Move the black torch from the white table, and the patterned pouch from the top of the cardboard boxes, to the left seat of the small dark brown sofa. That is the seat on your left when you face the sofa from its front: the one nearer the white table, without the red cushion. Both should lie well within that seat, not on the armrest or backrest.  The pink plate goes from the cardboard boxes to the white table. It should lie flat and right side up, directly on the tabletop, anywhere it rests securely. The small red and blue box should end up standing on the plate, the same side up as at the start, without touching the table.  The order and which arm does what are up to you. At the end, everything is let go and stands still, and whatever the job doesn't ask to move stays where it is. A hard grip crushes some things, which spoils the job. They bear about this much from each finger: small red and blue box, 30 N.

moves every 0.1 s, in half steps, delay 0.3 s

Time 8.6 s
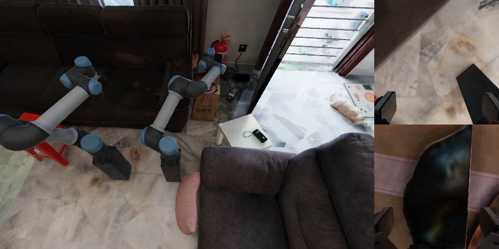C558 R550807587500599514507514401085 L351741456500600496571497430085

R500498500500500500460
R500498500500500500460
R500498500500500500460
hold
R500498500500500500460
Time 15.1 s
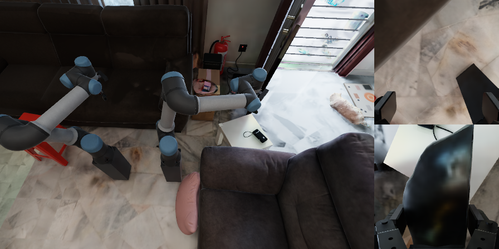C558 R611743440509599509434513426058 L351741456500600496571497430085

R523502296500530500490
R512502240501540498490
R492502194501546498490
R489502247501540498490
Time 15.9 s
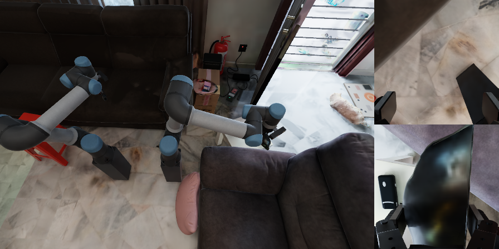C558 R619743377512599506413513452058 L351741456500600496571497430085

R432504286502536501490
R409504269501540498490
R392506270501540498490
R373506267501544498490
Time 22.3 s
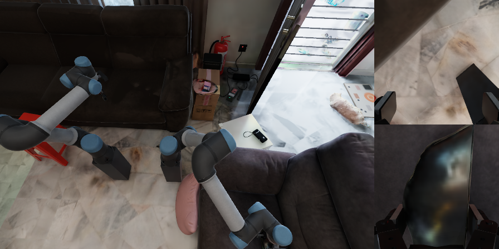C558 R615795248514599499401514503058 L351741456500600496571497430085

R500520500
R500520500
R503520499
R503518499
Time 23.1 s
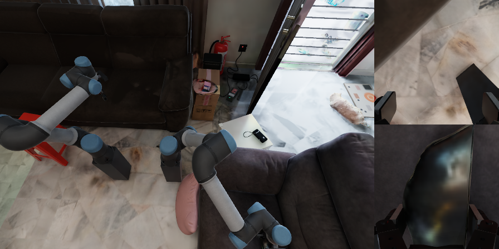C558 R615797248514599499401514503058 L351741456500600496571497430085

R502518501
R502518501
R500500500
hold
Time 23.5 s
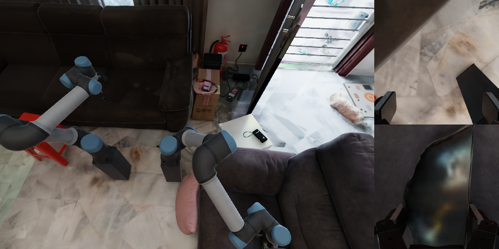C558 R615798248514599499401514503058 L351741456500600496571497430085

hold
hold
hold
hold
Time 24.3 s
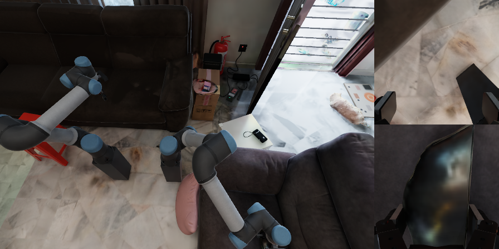C558 R615798248514599499401514503058 L351741456500600496571497430085

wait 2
R500502500498500499528
R500502500498500499528
R500502500498500499528
R499502502500500500528
R499502502500500500527
R499500502500500500514
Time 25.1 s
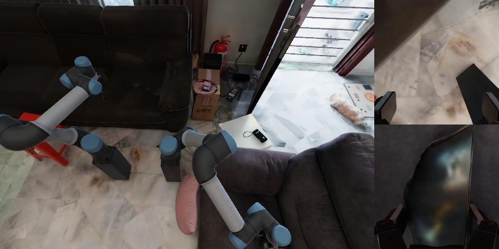C558 R615798247514599499401514503058 L351741456500600496571497430085

hold
hold
hold
hold
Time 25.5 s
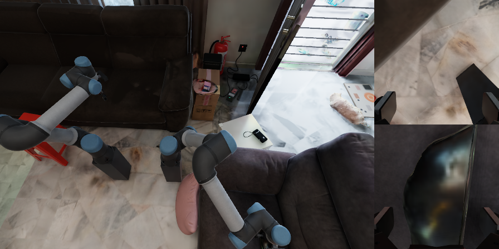C558 R615798248515599499401515503085 L351741456500600496571497430085

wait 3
R493450500
R486404500
R478384538497494501500
R474376573493488500500
R472382608490484501500
R470390633487480501500
R469396647486478503500
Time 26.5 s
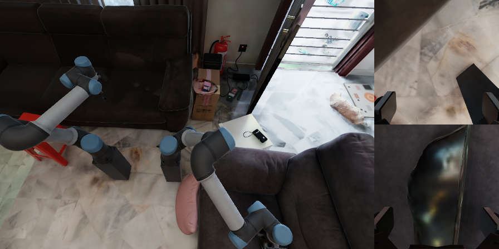C558 R614790249515599498401515502085 L351741456500600496571497430085

R477424616489482502500
R475426620489482502500
R475424622489482502500
R472418635487480501500
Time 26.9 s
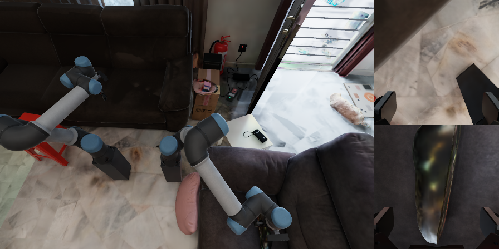C558 R610776263514599495401514494085 L351741456500600496571497430085

R470410645486478503500
R468406651484476502500
R476428618489482502500
R475428620489482502500
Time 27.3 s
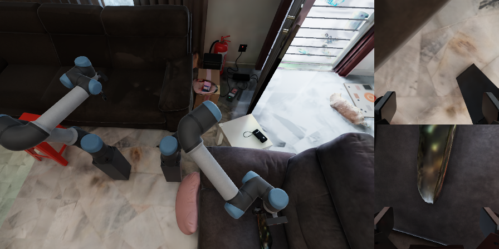C558 R607767278514599491402513486085 L351741456500600496571497430085

R474426624489482502500
R472420635487480501500
R469412647487478501500
R467408653484476502500
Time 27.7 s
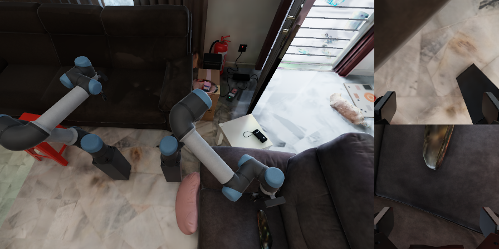C558 R604756293514598487403511477085 L351741456500600496571497430085

R474430617489482502500
R475428620489482502500
R473426621489482502500
R472418635487480501500
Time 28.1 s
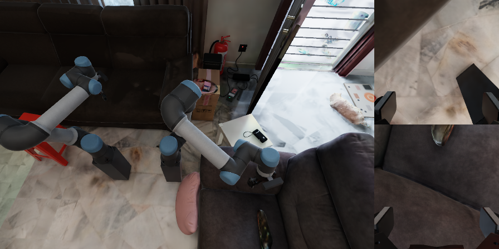C558 R601746310515597483406509468085 L351741456500600496571497430085

R470412645487478501500
R468408651486478503500
R466406655486476503500
R473428618489482502500
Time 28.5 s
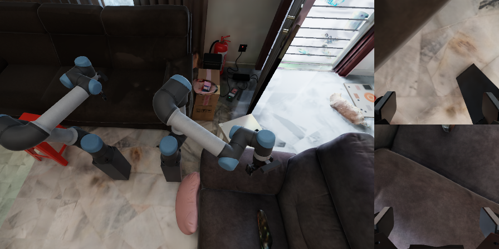C558 R598737324516596479408507461085 L351741456500600496571497430085

R475424620489482502500
R475422622487482501500
R473412633487480501500
R479430606490484501500
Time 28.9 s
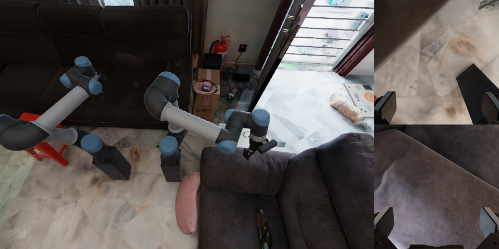C558 R594726342517595475412503452085 L351741456500600496571497430085

R485448574493488500500
R492470542496494499500
R497484522
R501490510
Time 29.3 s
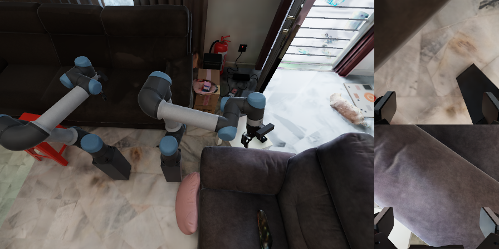C558 R591717356518594472416500446085 L351741456500600496571497430085

R501494506
R501496503
hold
hold
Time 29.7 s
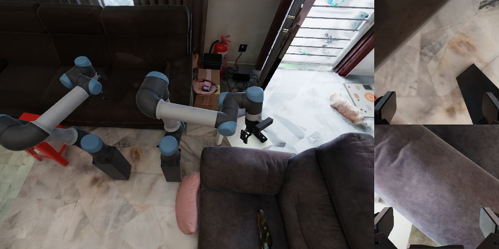C558 R590715360519594471417500444085 L351741456500600496571497430085

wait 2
R512506500
R538520508
R578542523
R626572544
R673608572502500501500
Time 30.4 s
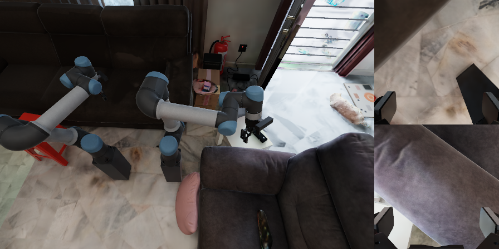C558 R591714360519594471417500444085 L351741456500600496571497430085

R710650603
R672628588
R685664616
R633626589
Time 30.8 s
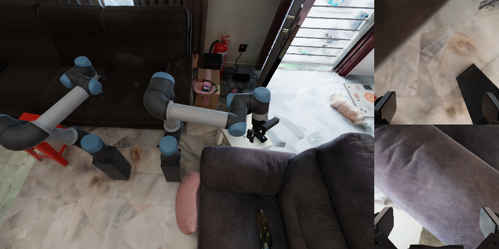C558 R604721365519594471417500444085 L351741456500600496571497430085

R649670623
R659716659
R628684636
R630726666
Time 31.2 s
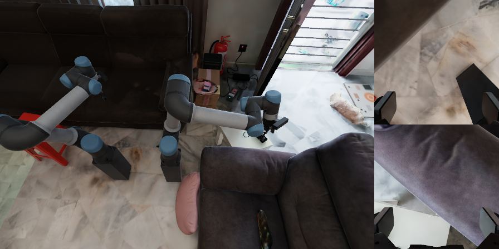C558 R625738377519594472417500444085 L351741456500600496571497430085

R590672626
R587712652
R559664618
R557702643
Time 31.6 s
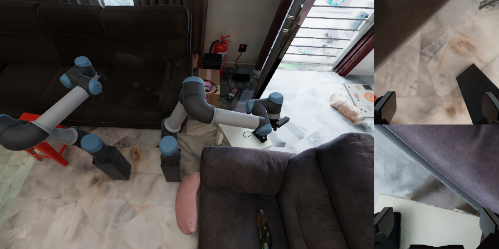C558 R642761394519594472417500444085 L351741456500600496571497430085

R548726658
R533686629
R522692631
R510674616
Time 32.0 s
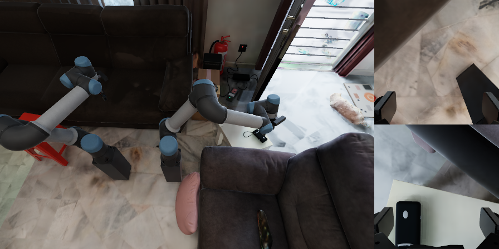C558 R651783410519594472417500444085 L351741456500600496571497430085

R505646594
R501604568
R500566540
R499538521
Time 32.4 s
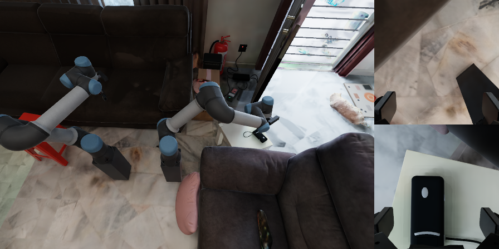C558 R654806426519594472417500444085 L351741456500600496571497430085

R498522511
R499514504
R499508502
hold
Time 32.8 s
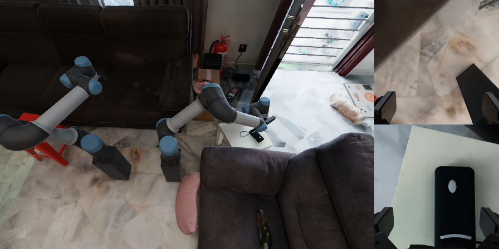C558 R654815432519594472417500444085 L351741456500600496571497430085

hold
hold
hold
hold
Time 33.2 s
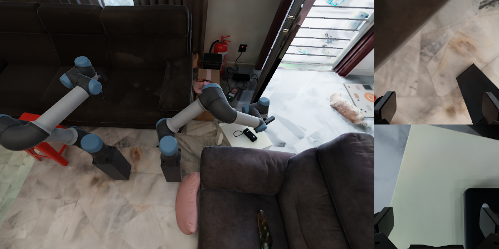C558 R654817432519594472417500444085 L351741456500600496571497430085

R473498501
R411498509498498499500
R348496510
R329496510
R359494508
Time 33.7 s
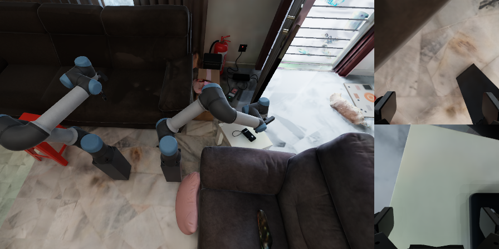C558 R653817432519594472417500444085 L351741456500600496571497430085

R404496504
R446496503
R473496501
R487496501
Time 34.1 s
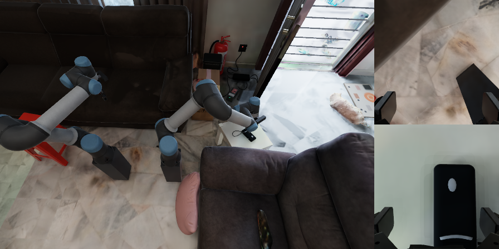C558 R636817434519594471418499443085 L351741456500600496571497430085

R493494500
R497494501
R500496500
hold
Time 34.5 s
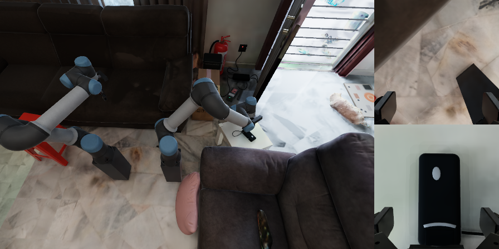C558 R631817434519594471418499443085 L351741456500600496571497430085

hold
hold
hold
R502508497
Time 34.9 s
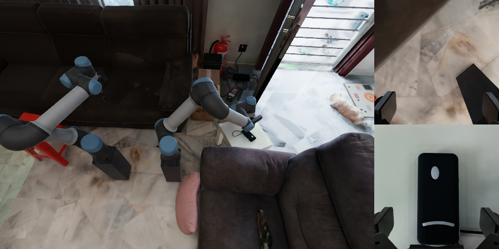C558 R631816434520594471418500443085 L351741456500600496571497430085

R503516495
R504524493
R505530492
R505534489
R505536489
R505538489
R502536489
R502534489
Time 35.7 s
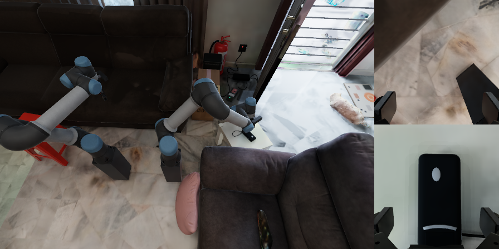C558 R632818433520594471418500443085 L351741456500600496571497430085

R502532489
R501532491
R501530491
R500528493
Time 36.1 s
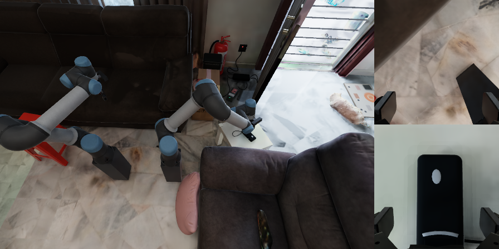C558 R632822432520594471418500443085 L351741456500600496571497430085

R500526493
R500524493
R500524493
R500522493
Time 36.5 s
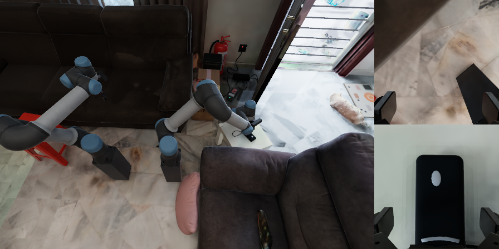C558 R633824431520594471418500443085 L351741456500600496571497430085

R499520494
R499520494
R499518494
R499518494
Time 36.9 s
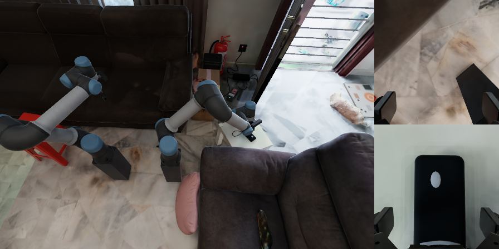C558 R633826431520594471418500443085 L351741456500600496571497430085

R499518494
R498518496
R498518496
R498518496
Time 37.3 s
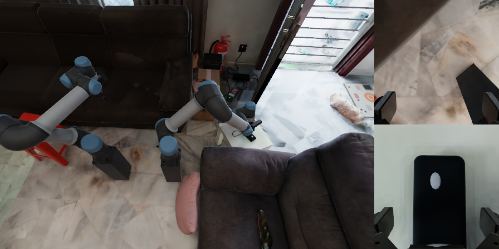C558 R633827430520594471418500443085 L351741456500600496571497430085

R498518496
R499518494
R499516494
R499516494
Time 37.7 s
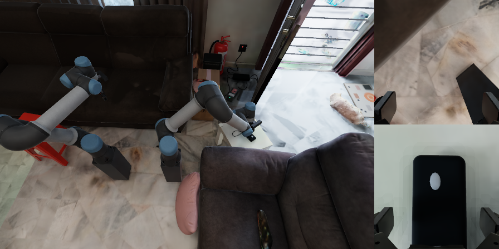C558 R634828430520594471418500443085 L351741456500600496571497430085

R498514496
R498512496
R497510498
R497510498
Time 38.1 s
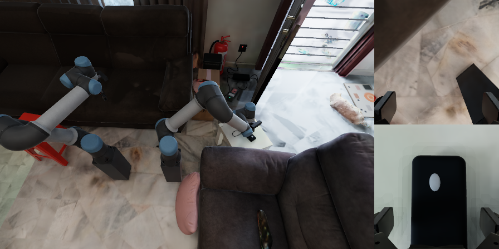C558 R634829430520594471418500443085 L351741456500600496571497430085

R498508499
R498508499
R498504499
hold
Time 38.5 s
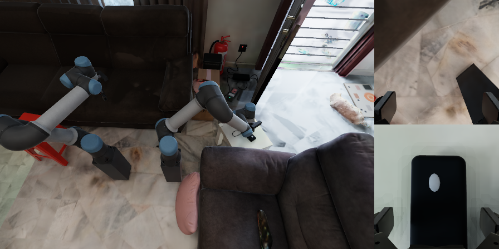C558 R634830430520594471418500443085 L351741456500600496571497430085

hold
hold
hold
R500498500500500500460
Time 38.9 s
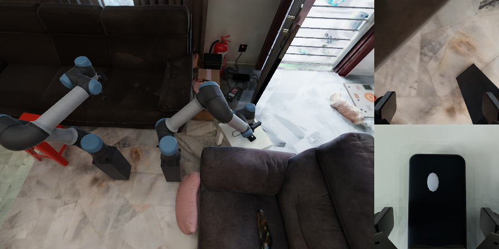C558 R633830430519594471418500443085 L351741456500600496571497430085

R500498500500500500460
R500498500500500500460
hold
R500498500500500500460
R500498500500500500460
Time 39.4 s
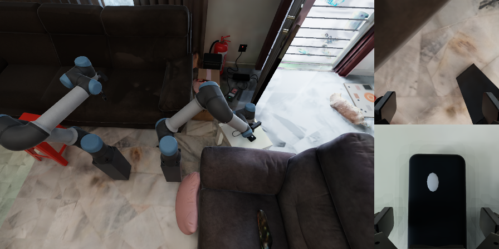C558 R633831429519594471418500443081 L351741456500600496571497430085

R500498500500500500460
R500500500500500500460
R500500500500500500460
R502498501
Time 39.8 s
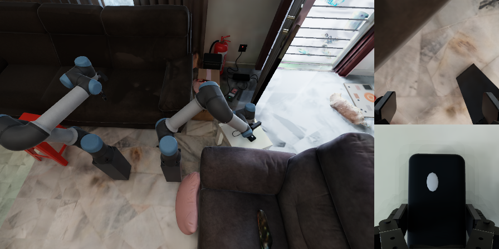C558 R633830429519594471418499443054 L351741456500600496571497430085

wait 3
R502452501
R502404501
R485366486
R469342470
R452334457
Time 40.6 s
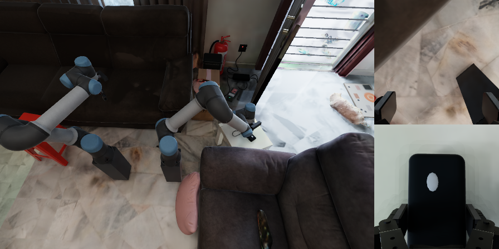C558 R633829429519594471418499443054 L351741456500600496571497430085

R457372460
R450374456
R445372452
R440360446
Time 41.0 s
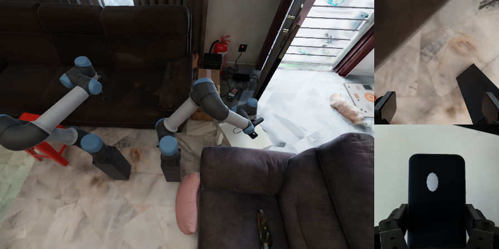C558 R631812427519594471418499443054 L351741456500600496571497430085

R434348440
R431340438
R446376451
R445376452
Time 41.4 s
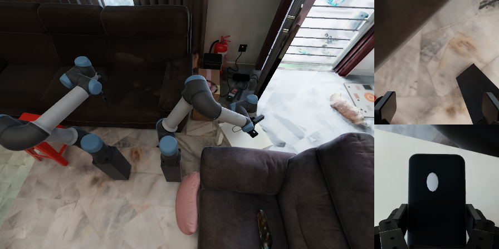C558 R624796421519594471418499443054 L351741456500600496571497430085

R445374450
R436368430500510500490
R428364410500520500490
R442396424500520500490
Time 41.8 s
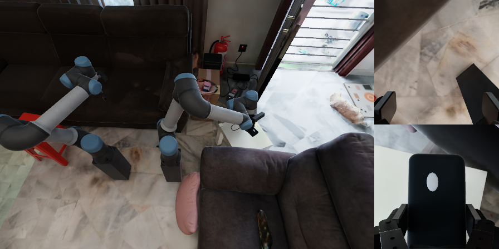C558 R617779415519594471418499443054 L351741456500600496571497430085

R437398414500526500490
R434396407500530500490
R427386395500536500490
R422376385500540500490
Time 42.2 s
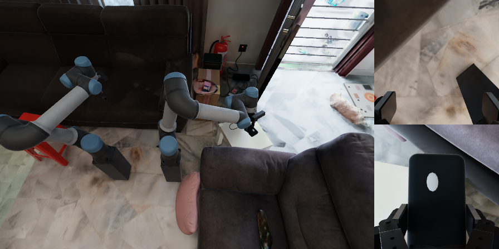C558 R610764406518594470415500448054 L351741456500600496571497430085

R438404409500532500490
R437400406500532500490
R435394402500534500490
R430382392500538500490
